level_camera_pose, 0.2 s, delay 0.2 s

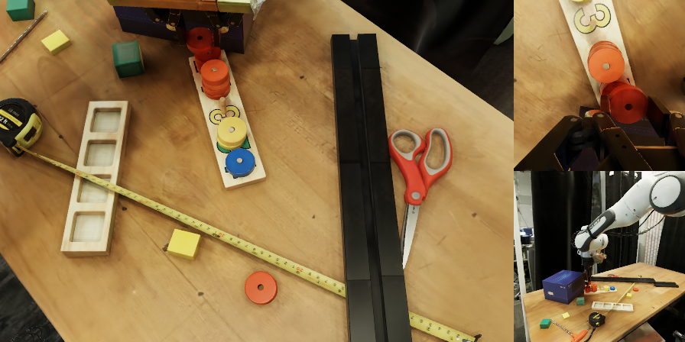R -82 487 447, -1 100 2, -100 -1 7, 36. Camera 568, -2 89 46, 100 2 0
R480622362499600502400499507036

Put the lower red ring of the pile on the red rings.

R480622362500600500400500506000
